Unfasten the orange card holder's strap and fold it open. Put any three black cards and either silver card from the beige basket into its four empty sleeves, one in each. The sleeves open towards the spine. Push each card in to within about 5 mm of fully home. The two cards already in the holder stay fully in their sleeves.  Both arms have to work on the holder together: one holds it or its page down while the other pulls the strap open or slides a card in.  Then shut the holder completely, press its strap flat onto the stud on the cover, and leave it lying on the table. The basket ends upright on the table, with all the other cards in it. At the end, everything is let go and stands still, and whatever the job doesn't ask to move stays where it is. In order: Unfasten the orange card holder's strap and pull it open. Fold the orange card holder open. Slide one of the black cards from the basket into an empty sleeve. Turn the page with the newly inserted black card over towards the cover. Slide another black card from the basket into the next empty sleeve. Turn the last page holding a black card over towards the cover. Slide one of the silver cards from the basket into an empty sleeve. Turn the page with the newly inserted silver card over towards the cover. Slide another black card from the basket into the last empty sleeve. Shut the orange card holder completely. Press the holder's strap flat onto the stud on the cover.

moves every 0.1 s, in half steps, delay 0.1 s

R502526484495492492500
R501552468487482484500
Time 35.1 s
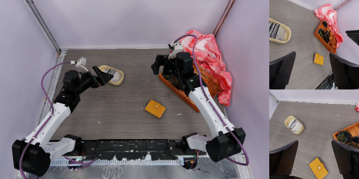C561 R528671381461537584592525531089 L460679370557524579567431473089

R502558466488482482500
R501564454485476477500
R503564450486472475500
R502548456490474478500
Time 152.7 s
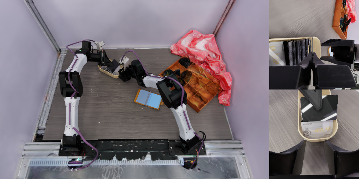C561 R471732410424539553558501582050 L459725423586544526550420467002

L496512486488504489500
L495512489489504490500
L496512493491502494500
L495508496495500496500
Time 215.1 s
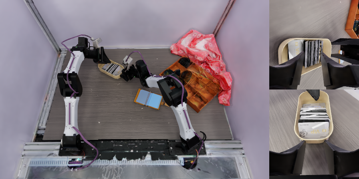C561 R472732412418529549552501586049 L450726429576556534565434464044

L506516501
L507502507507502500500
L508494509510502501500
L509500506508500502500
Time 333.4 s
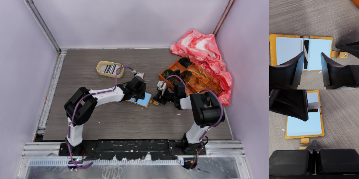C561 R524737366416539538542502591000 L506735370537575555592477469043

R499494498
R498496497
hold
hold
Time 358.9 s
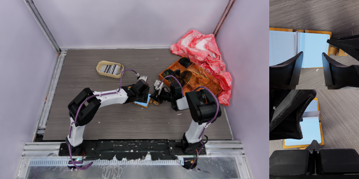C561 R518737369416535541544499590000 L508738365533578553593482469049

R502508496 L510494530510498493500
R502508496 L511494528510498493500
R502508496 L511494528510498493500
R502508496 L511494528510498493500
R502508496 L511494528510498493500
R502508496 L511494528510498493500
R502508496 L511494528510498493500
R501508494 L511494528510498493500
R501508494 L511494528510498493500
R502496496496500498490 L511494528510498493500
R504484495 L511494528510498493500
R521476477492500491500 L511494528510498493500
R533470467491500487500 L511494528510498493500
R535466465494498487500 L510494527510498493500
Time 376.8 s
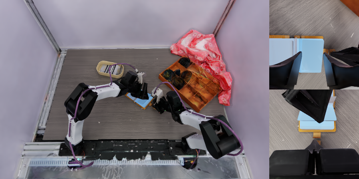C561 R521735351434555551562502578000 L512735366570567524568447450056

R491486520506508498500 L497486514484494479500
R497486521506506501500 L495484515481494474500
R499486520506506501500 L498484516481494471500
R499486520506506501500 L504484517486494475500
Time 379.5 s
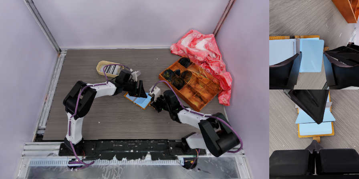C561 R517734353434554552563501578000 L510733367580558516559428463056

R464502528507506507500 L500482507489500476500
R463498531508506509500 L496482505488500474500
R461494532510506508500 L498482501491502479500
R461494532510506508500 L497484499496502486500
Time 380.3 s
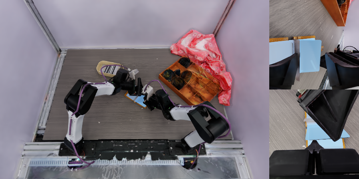C561 R508734357432550554562501578000 L511732369586548515550419469065

R500498512504506502500 L494494494
R502500511504506502500 L494492494
R501500509 L496494493
R500504504 L480482491
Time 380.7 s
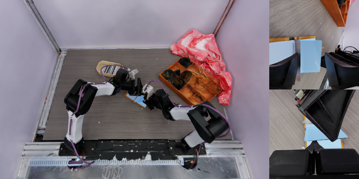C561 R508734359432548556564500577000 L511732369587548515550419469064

R503504501 L465470490
R503504498 L451458487
R502506496 L446448487
R502506496 L454428499504502502495
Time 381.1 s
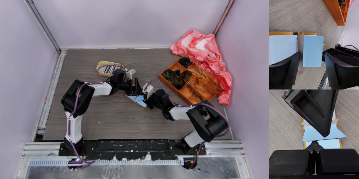C561 R507734360432547557564500577000 L504730368586549516551419471064

R502506496 L462410508505502504495
R504506495 L479408509507506503494
R504506495 L482406524513502508494
R503506493 L480414535517498515495
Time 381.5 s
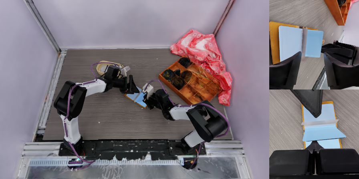C561 R507734360432547557564500577000 L498723371583553517555422472056

R490498511 L467430545521492525494
R478490529496500498500 L459440555521488529494
R462484544495500496500 L455450560523486532494
R447472554 L455456563525486534494
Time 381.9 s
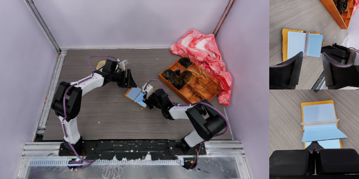C561 R506734362433549556564501577000 L493718379575561525566431470049

R442474550 L454462565525486534494
R443486541495500496500 L454468565523486535494
R444498539494500494500 L454474568521484536494
R445502540494502494500 L452484569520484537494
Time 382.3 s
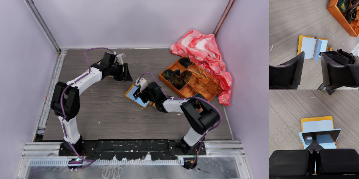C561 R496731370432549555564500577000 L486713388562568538578446468041

R485488514498502497500 L454494565517484537494
R528474489501502502500 L455498563516484535494
R547468477 L465496549512488530494
R565468468506500506500 L467492552514488529494
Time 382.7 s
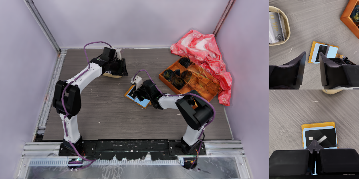C561 R496731369434551555564500577000 L479714397548574547588462471033

R571472470508500509500 L469490556516488528494
R564486470507498507500 L473490551515490523494
R564492470508496509500 L473494553516488525494
R557486477515494512500 L473496553515488526494
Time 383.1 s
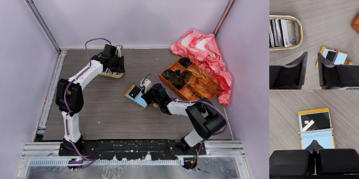C561 R507731364434549557566502575000 L475715404536577553593475474025

R555488478515492512500 L478494555515488523494
R543488486517492511500 L481496555513492516494
R527486494515490509500 L484498549508496509494
R519486500515490509500 L487496546506498506494
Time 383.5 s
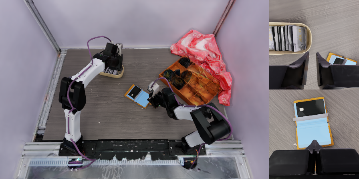C561 R516733361433546558567503574000 L471717410527577557596484476017

R516488499514492507500 L489494543507498503495
R514490500513492506500 L496492534
R512494500510492505500 L501490528
R512496500509494503500 L504488528
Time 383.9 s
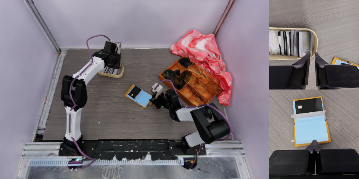C561 R518733361431541559566503575000 L469719415525578558596485477012

R511500498507494503500 L502486529
R511504495506494501500 L501488528
R511502498506494501500 L502488525
R508500497506494501500 L505486518
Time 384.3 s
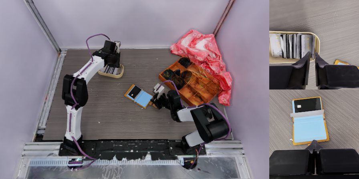C561 R520734361430540560566502575000 L467720418525577559597486478012

R503498498503494501500 L509484513
R501498497503494501500 L511482510
L511482510
L511482510
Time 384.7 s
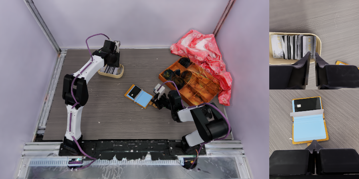C561 R520734361429539559565502576000 L467720418524577559597486478012

L511484510
L511484510
L509492503
L507498500
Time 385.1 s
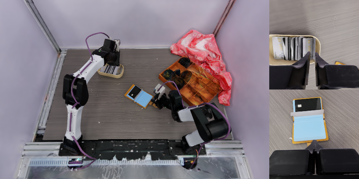C561 R520733361428538558564501577000 L468718420525576560596486477012

L503502498
hold
hold
hold
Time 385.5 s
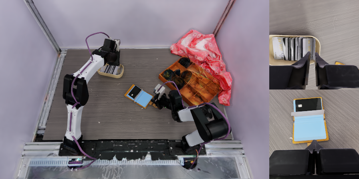C561 R520733361428538558563501577000 L468718420525576560596486478012

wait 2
L509504499500500504500
L515512497502500506500
L517520494502500511500
L517524494502502511500
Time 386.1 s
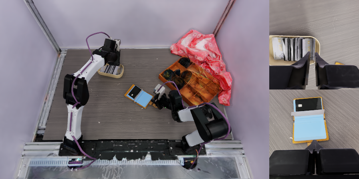C561 R520733361428538558563501577000 L469719420524576560597487477012

L513526494502500511500
L506528498502500511500
L500532500504498509500
L500534500504500509500
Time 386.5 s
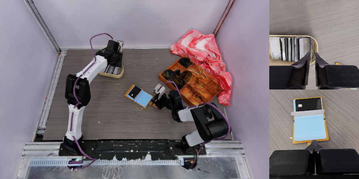C561 R520733361428538558563501577000 L470721419522577560597491476012

L500530500504500509500
L504520502504500507500
L504512502
L504510502
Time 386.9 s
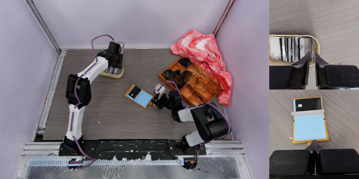C561 R520733361428538558563501577000 L470723419519577560597494476012

L503512501
L503512501
L503510498
L502506499
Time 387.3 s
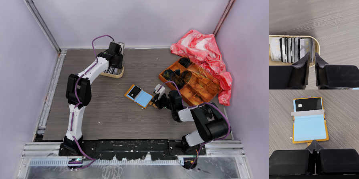C561 R520733361428538558563501577000 L470724419519577561597495476012

hold
hold
hold
hold
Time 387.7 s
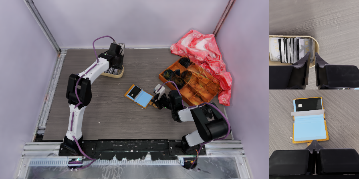C561 R520733361428538558563501577000 L470725419518577561597496476012

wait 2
L497502499
L496508498
L496516498
L496520498
L498510501
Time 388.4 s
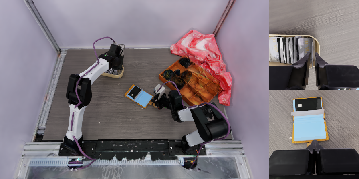C561 R520733361429538558564501577000 L470728418518578560597496476012

L500506504
L500504507
L499508506
L499510503
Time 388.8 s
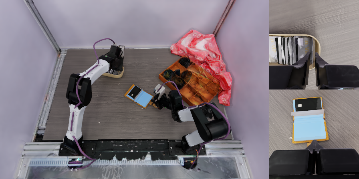C561 R520733361429538558564501577000 L470729418518577561597496476012

L499510503
L499508506
L499508506
L499506503
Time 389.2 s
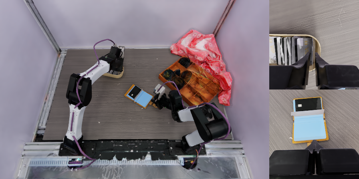C561 R520733361429538558564501577000 L470730418518577561597496476012

L498508501
L498506501
L498504501
L499504503
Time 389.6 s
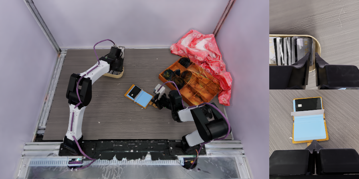C561 R520733361429538558564501577000 L470731418519577562597496476012

L498504501
L498504501
hold
L498504501
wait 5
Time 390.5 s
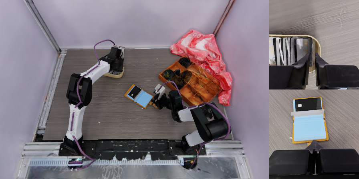C561 R520733361429538558564501577000 L470731418518577561597496476012

L500498500500500500495
L500498500500500500495
L500498500500500500493
L500498500500500500495
hold
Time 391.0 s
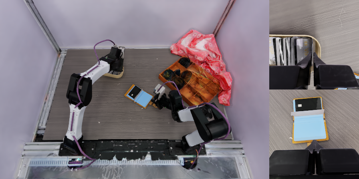C561 R520733361429538558564501577000 L470731418518577561597496476001

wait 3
L500494500
L500492500
L500464500
L500438500
L501412502
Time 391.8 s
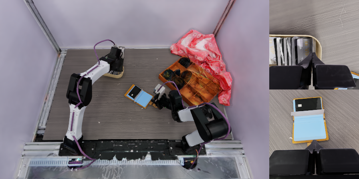C561 R520733361429538558564501577000 L470730419518577561597496476001

L502398499
L500392496
L497394492
L494426487
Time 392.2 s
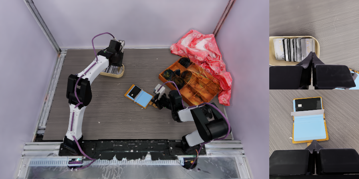C561 R520733361429538558564501577000 L471715421518575563597496476000

L494462483
L493496478491500504500
L492502481492500503500
L496496486
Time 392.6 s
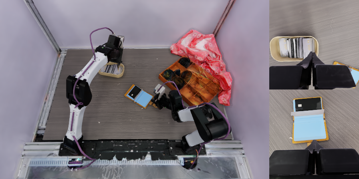C561 R520733361429538558564501577000 L470711420518576562597496476001

L497492492
L497492492
L498492494
L501490497
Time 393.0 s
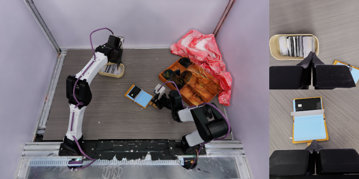C561 R520733361429538558564501577000 L470711419517577561597497476001

L502488499
L500488500
L500488500
L500488500
L500490500
L501490502
R500500500500500500504 L513496480498502489500
L525500458494506483500
L533504445490508473500
